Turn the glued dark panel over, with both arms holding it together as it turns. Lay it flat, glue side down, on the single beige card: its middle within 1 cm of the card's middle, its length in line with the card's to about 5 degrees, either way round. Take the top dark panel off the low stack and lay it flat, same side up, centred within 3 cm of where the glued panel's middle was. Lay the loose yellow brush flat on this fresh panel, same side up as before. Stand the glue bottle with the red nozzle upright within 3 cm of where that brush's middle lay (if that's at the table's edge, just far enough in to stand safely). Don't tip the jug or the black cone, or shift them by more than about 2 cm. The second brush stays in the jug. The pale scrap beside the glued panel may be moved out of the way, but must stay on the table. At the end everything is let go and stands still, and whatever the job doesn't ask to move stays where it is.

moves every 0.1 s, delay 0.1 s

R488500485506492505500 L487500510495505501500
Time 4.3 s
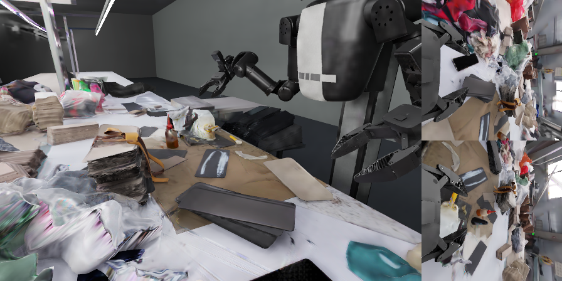C519 R487549563440560447435502576093e593540562 L555551352420560505506500600093e651538413

R476500470511485509500 L474500520489509503500
R472501456514480512494e494494520 L464501531486514505494
R473501452516478513495e494491528 L460502536484516505494e509498501
R480506446518475513492 L456503543481519506492e513495495
R482506442519474514494 L455504550478523506494
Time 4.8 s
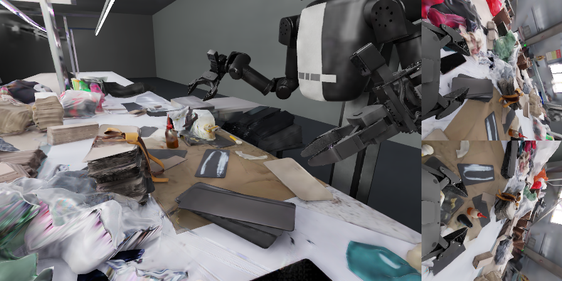C519 R475548546444561444418471550089e590538568 L539549364417555507525525594088e651538414

R487506440520473515493 L453507558476526508493
R491506439520473516495 L452508562474528510495
R499509441520472515492 L454511570473532511492
R506510443521471515494 L455511574471534512494
R512512451521471514492 L461514577470537513492
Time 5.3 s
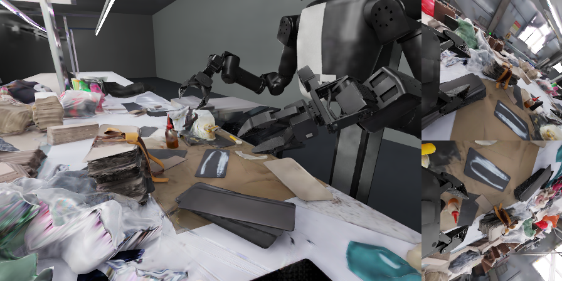C519 R471551516454567442422438491079e580534575 L514551394415546525552570549078e649535405

R517514456520472512494 L466515580469540513494
R521518468519473509492 L473519576468541511492
R525520475519473507494 L478520575469543510494
R526523490519475505492 L485522566469543507492
R528524498518476503495 L488523558469542504495
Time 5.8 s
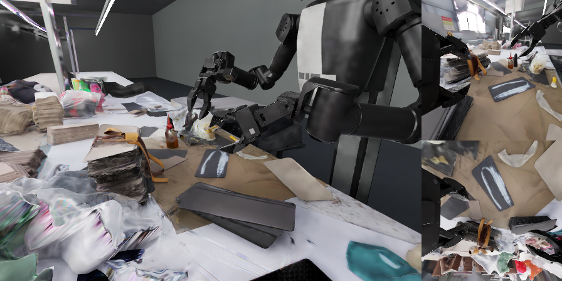C519 R482559498468579448453439436068e568527581 L500561433436553555539584464067e623528390

R529528511516479500493 L491523547470539500493
R530530518515481498495 L494524540471536497495
R530532526514485496493 L495526527472532494494
R529531529513486495495 L496526520473528491495
R529532532511489493495 L497526511475522489494
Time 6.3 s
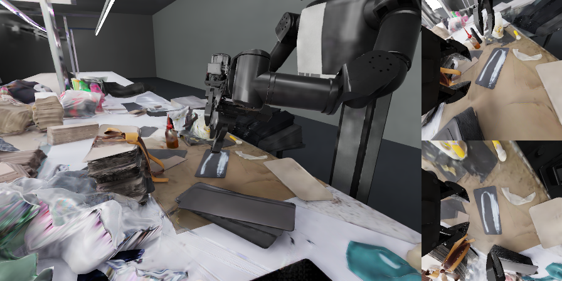C519 R497574506486592463480461410059e563520587 L498576453477585548500549413059e583513395

R527531533510491493500 L498525507477518488500
R516519521506495496500 L499514502486510493500e466463537
R506507507 L499501500495503498500e489484511
L500503492
L500502497
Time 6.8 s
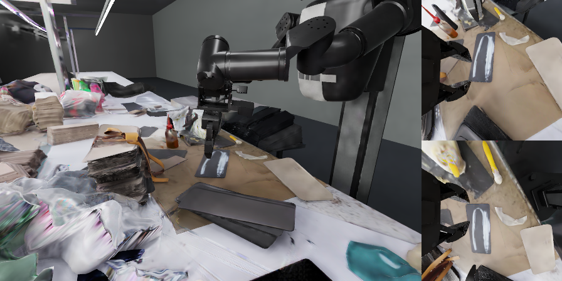C519 R505583516495596472488472405056e563517591 L498583456496596529485528405054e562497412

hold
hold
hold
hold
R502513504503500499478 L500514500497500501500
R502526509507500499478 L500529499494500501500
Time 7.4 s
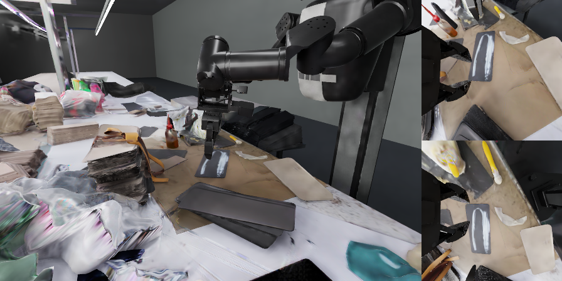C519 R505584516496596473488473405053e563517590 L497584455496596527486526405054e562497412

R503531509508501498462 L503534502493500501500
R503529509508501498473 L503531502493500501500
R502524504508501499483 L503527501493500501500e499503512
R501520499508501499494 L503523501493500500500e498501512
R500514496505500499500 L502517496494501500500
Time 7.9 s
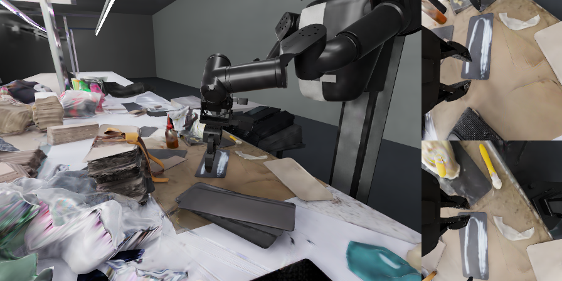C519 R507598520498599487486487402014e563521586 L497599455494599516486515402054e562501417

R499510498 L500511499
R498507500 L500508500
R499506499 L500506499
R499505499 L500504500
R499505500 L500504500
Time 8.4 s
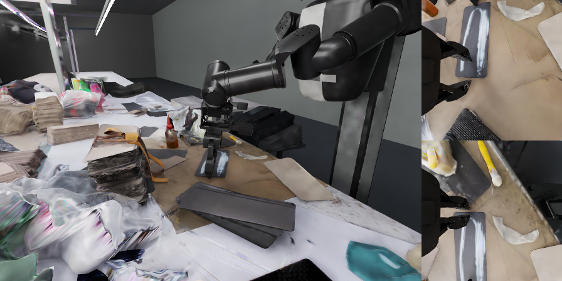C519 R506602520498600490486490401013e562522583 L497603455494599513485512402054e562501421

R500505500 L500504500
R501504501 L501504500
R501504501 L502504499
R501504501 L502503499
R502504501 L502503499
R502504501 L502504499
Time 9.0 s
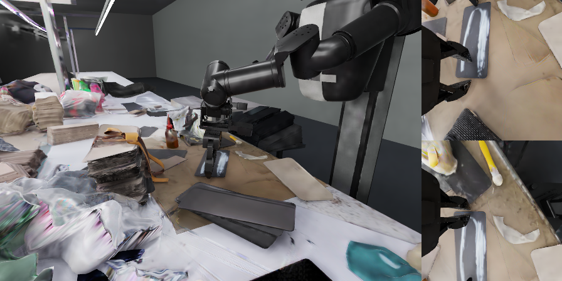C519 R506602519498599490487490401012e562523583 L497603455493599513485512402054e561500422

R501504501 L502504499
R501504501 L502503499
R502504501 L502503499
R502504501 L502503499
R502504501 L502504499
R501504501 L502504499
R501504501 L502503499
R500503499 L501502502
R499501496 L501500505
R500502495 L501500506
R500502495 L501500507
R501502497500498500500 L508499504501496499500
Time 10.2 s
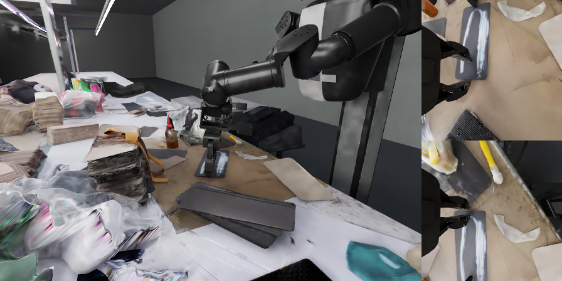C519 R505602518498600490486490401012e561523581 L497603456494599512485511402054e562501422

R502502498500495500500 L516497504502493498500
R502502498500492499500 L524498504504491496500
R502502499500491499500 L527499505504489496500
R502502499500491500500 L530500506505487496500
R503502499500490500500 L532500508505487495500e529524472
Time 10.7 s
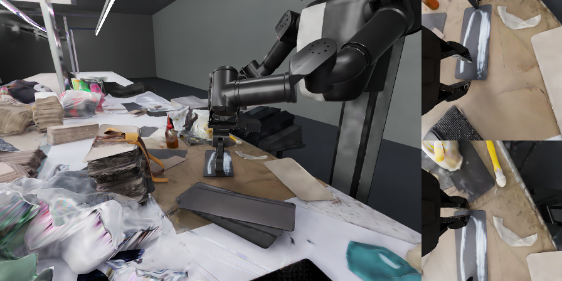C519 R506602518499600490498490400013e558522581 L506602455496599511501512401054e569509412

R502502499498494499500 L520497507512493497500e520510474
R502502498496498499500 L508495505518499501500
R502502497494500499500 L502490503524500502500
R502501497494500499500 L501486503528500502500
R503501497493500499500 L500483502529500503500
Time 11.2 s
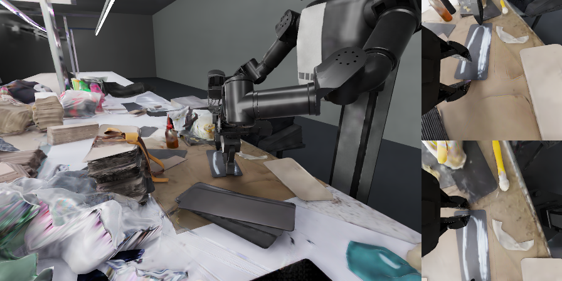C519 R506602518500599485506485401013e557520582 L513600456496592539509539408055e579514400

R503501497493500499500 L499482502529499503500
R503501497492500499500 L499482504528499502500
R502501497492500499500 L500484505527500502500
R501501502495501499500 L500491505517500501500
R500501504496501500500 L500495507509500500500
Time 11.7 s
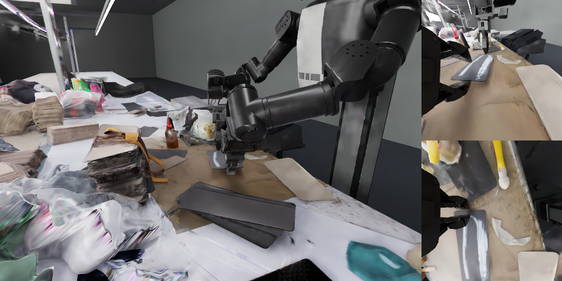C519 R506602517501596473506473404013e559519585 L513592458492562578507578438055e580511395

R500501503 L499496507504500501500
R501501502 L499498504
L500498503
L500497503
L500498503
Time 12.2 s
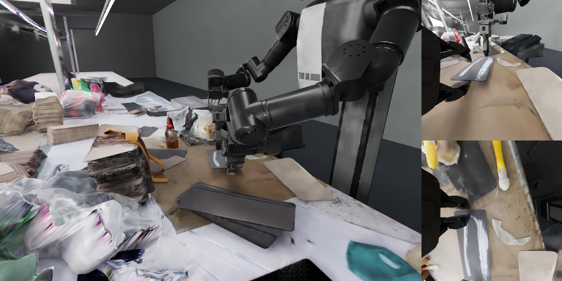C519 R506602518501595470505470405013e559518586 L513591459491559581506581442054e579511395

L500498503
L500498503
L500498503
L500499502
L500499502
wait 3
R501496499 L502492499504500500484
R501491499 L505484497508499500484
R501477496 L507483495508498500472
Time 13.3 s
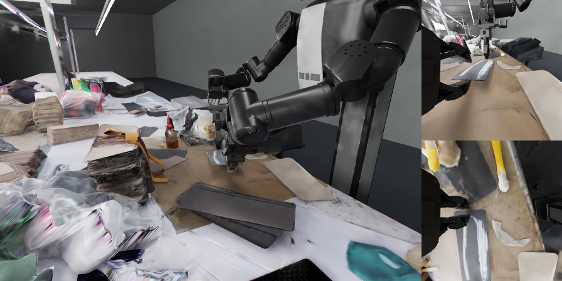C519 R506601519501596471505471404013e560518587 L513588460491554584506584446048e580511394

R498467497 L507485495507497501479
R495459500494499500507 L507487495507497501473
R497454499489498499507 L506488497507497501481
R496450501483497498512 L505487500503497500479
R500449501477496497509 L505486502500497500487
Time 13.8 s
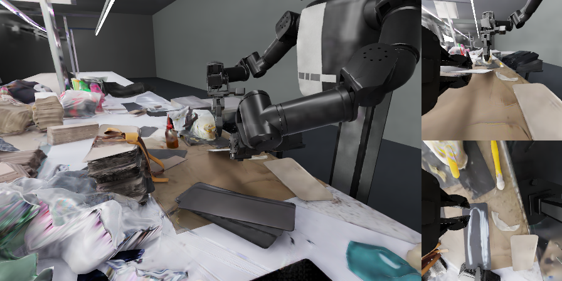C519 R508583517505591459507459409019e559512592 L516579461486541590506591460009e589513388

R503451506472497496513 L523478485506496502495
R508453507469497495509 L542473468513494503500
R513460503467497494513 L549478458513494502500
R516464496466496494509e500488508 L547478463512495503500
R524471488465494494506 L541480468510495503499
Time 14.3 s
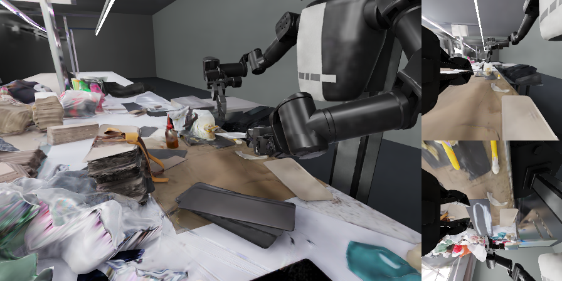C519 R513561517517559421508419442036e560509596 L531564453477521595504598480002e609513376

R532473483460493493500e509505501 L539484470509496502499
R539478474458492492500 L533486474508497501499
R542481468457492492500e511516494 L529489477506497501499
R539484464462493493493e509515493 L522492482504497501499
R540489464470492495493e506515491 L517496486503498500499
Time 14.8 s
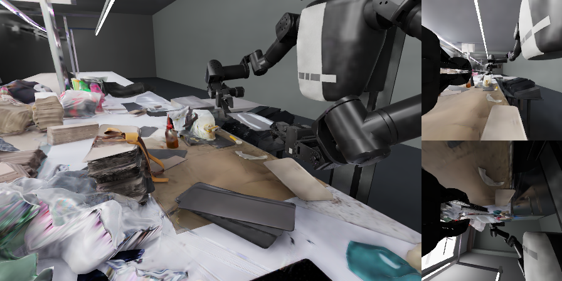C519 R522555508524520405503402480039e562511595 L548553441470502595501600498002e627506368

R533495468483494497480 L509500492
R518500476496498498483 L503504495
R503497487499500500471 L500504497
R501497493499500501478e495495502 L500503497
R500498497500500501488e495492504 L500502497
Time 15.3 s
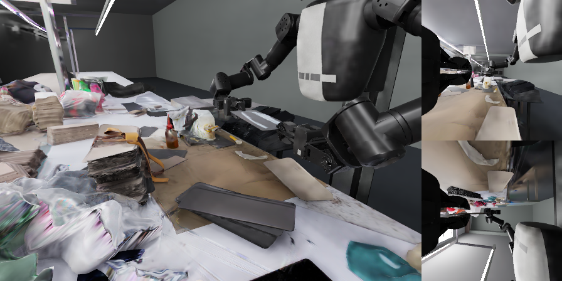C519 R532553496530499405499400501008e565516592 L551553439469499595501600501002e631504367

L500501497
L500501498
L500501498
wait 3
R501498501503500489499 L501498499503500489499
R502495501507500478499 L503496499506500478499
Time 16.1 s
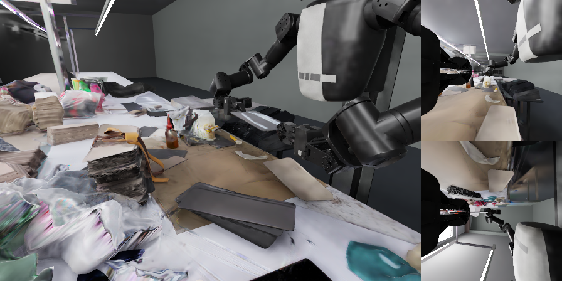C519 R533553495531500405497400499002e563514593 L552553439469500595504600501002e631504367

R503492501509500472499 L504492500508500472499
R505489501509501469499e480478506 L506489500510500470499
R508487502511501464499e477464514 L510488501511500466499
R512488503514500459499e479460516 L514489502511500463499
R514488503516499452499e485461516 L517490502513501458499
